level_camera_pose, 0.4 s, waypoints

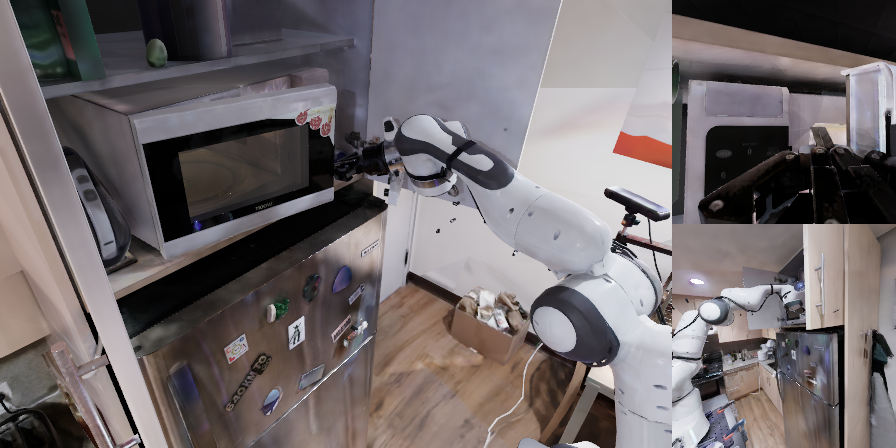R -28 443 965, -90 36 24, -26 1 -97, 0. Camera 512, 0 52 85, 100 0 0
R493611491410536524474501403000

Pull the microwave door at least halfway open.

R509613463414542530466500406000
